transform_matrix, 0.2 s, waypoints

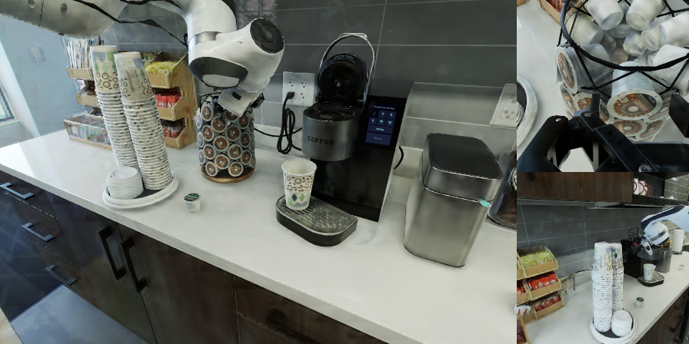R 760 -19 243, 43 67 -61, 85 -53 1, 68. Camera 167 -546 460, 71 52 -47, 58 -81 -2
matrix: 0.317 0.847 0.427 0.760 0.518 -0.532 0.669 -0.019 0.794 0.009 -0.608 0.243; gripper: 0.068

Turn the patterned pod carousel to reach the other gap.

matrix: 0.321 0.845 0.427 0.750 0.520 -0.534 0.667 -0.039 0.792 0.008 -0.611 0.253
